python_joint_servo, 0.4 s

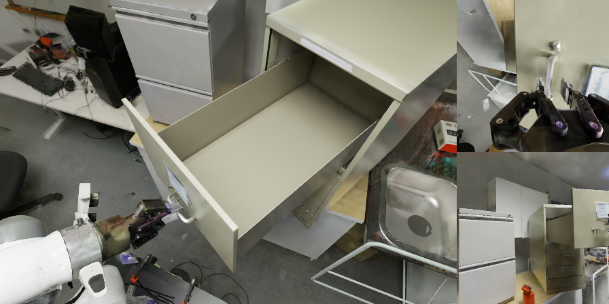R joints -40 -82 3 -145 15 124 76, 256 -134 543, 79 -40 -47, 43 -19 88, 28. Camera 98 -350 1105, 52 25 -81, 43 -90 -1
arm.servo_j([-0.692, -1.438, 0.045, -2.534, 0.254, 2.163, 1.329])
arm.gripper.move(0.028)

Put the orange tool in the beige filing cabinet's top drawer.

arm.servo_j([-0.718, -1.523, 0.089, -2.462, 0.245, 1.970, 1.401])
arm.gripper.move(0.032)
